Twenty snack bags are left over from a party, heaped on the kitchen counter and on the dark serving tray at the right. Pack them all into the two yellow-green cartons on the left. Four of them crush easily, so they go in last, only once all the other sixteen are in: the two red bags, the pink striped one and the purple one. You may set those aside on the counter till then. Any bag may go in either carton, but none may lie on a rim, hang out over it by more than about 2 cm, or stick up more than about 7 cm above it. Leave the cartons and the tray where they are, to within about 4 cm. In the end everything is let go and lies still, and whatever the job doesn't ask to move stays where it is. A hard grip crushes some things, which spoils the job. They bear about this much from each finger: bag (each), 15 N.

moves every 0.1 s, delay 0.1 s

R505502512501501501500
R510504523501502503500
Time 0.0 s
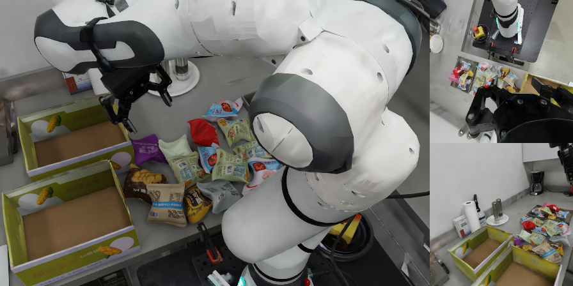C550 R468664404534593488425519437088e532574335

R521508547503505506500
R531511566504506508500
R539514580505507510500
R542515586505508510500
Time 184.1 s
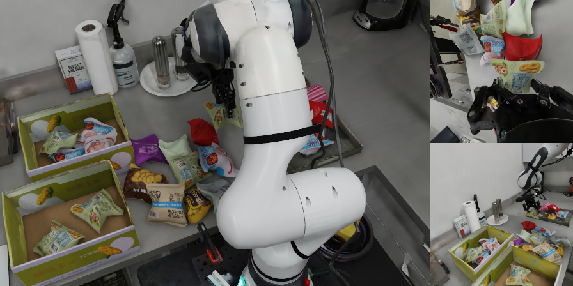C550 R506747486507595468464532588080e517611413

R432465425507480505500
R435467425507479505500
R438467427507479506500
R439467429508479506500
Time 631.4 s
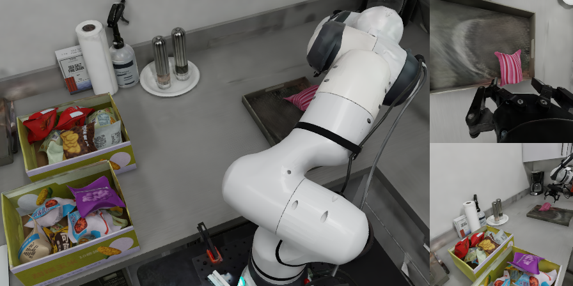C550 R591752523468592521470469590088e572634413

hold
hold
hold
hold
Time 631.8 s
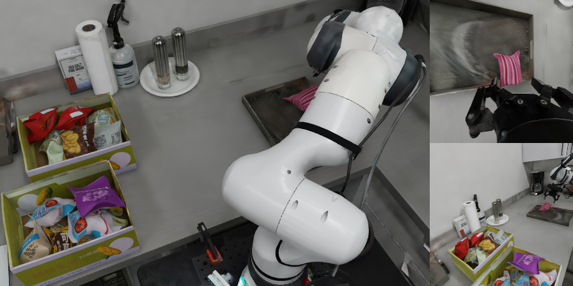C550 R590752523467592521471469591088e572634414

hold
R499502500
R498505501
R497507501
R496509502
R496510504
R497510505
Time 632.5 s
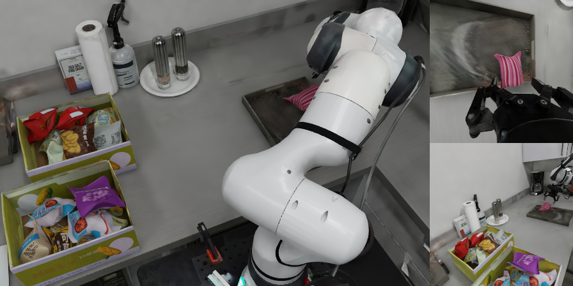C550 R589754523466592520471470591088e572635414

R497510505
R497510506
R498510506
R499508506
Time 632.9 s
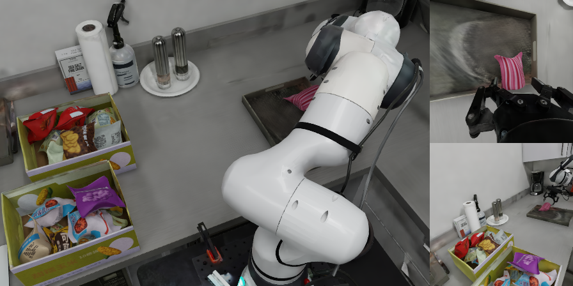C550 R588757523466592520471470591088e572637414

R499509506
R499509506
R499510507
R499510507
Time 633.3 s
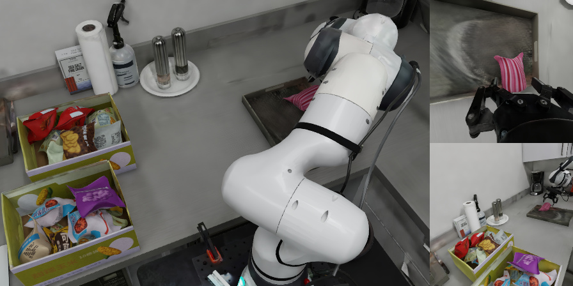C550 R587759523465592519471470591088e572639415

R499511507
R499511507
R499511508
R499511508
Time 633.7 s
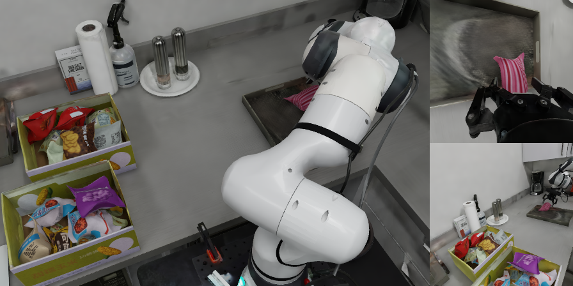C550 R586762524465592519471470591088e572641416

R499512507
R499512507
R500512507
R500511508
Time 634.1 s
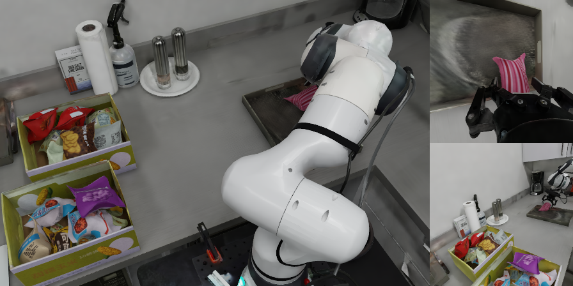C550 R585765525465592519471470591088e571644416

R500511508
R500511508
R500512507
R501510507
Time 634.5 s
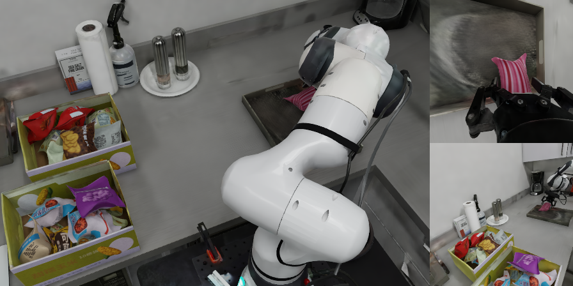C550 R584767525465592519471470591088e571646417

R502507506
R503504506
R503502505
R503502505
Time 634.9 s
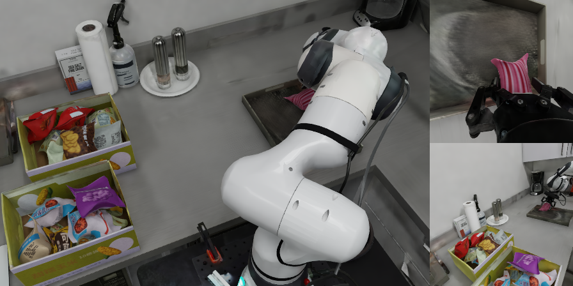C550 R583769526465591520471469591088e570648417

R503502504
R502502503
R502502501
R502502500
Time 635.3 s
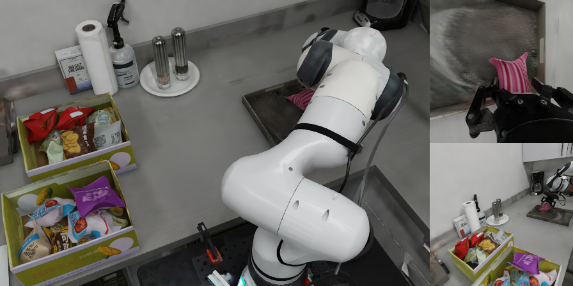C550 R583769527466592521471468590088e570648418

R502501499
R502501498
R502500499
hold
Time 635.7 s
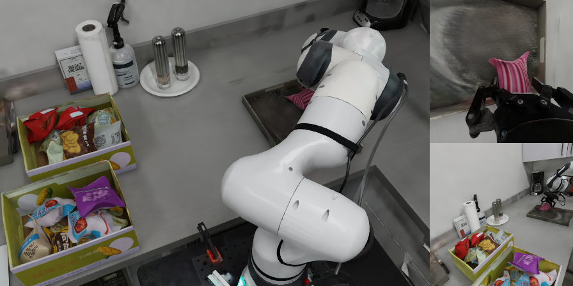C550 R584769527467592522471468590088e570649418

hold
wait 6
R499500499499500500490
R499500499499500500490
R499500499499500501493
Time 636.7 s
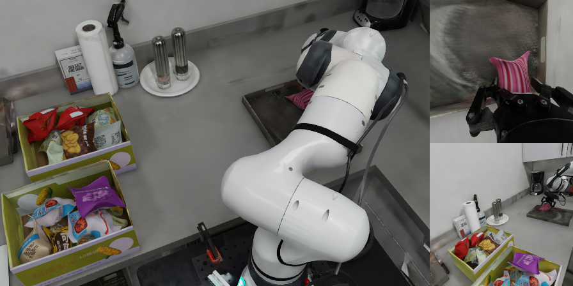C550 R584769527467592521470468590081e570649418

hold
hold
hold
R499500499499500501506
R500500499499500501506
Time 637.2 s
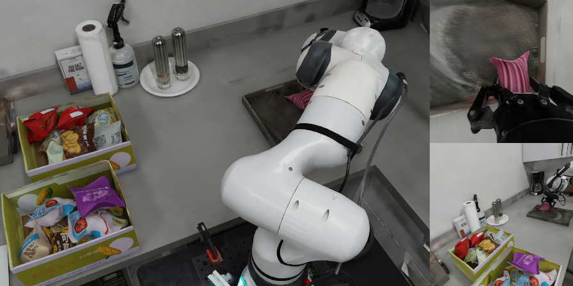C550 R584769527467592521470469590078e570649418

hold
hold
R501500501500501500493
R500500500500500500493
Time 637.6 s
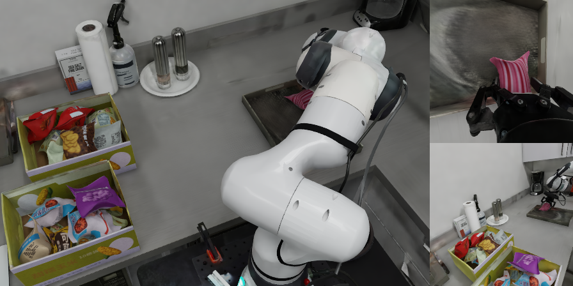C550 R584769527466592520470469590083e570649418

hold
hold
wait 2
R500500500500500500506
R500500500500500500506
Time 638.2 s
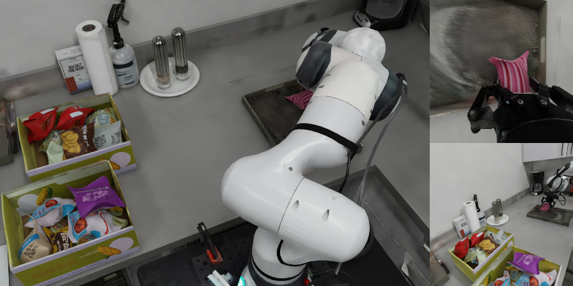C550 R584769527467592520470469590077e570649418

hold
hold
R500499500501500500493
R500499500501500500493
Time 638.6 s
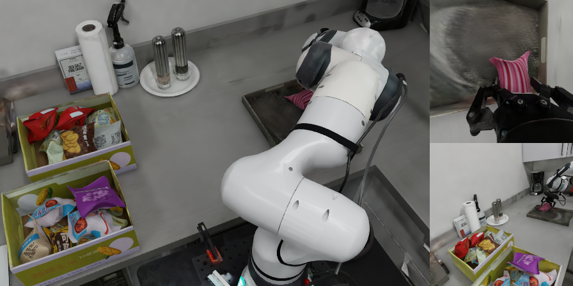C550 R584770527467592520470469590082e570649418

hold
hold
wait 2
R499500500500500500506
R499499500500500500506
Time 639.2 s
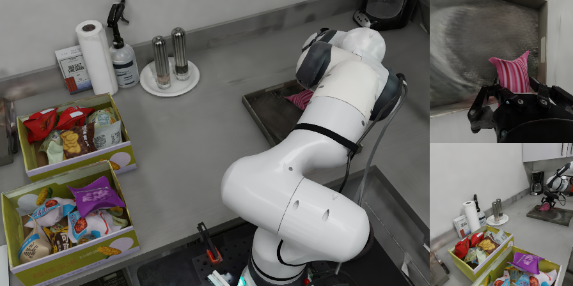C550 R584769527467592520470469590077e570649418

R500500500500500500505
hold
R500500500500500500494
R500500500500500500494
